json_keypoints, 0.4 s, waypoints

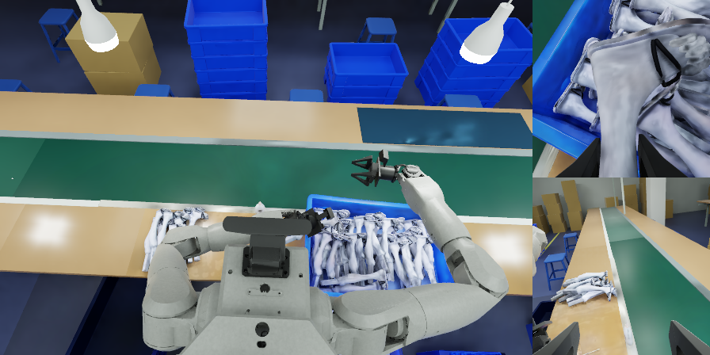R 589 -333 483, 15 99 -5, 98 -15 -11, 61. L 440 -221 281, 31 -60 -74, -93 -33 -13, 26. Camera -98 -6 1460, 54 2 -84, 4 -100 0
{"right": {"points": [571.0, -451.3, 489.1, 549.0, -326.5, 487.8, 628.9, -339.1, 478.9]}, "left": {"points": [401.9, -149.4, 369.2, 418.0, -229.2, 278.1, 461.2, -213.8, 283.9]}}

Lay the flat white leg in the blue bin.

{"right": {"points": [568.3, -490.3, 503.1, 554.3, -364.2, 503.3, 634.2, -381.9, 503.1]}, "left": {"points": [347.2, -295.7, 349.9, 370.1, -373.4, 260.8, 389.2, -367.7, 263.0]}}
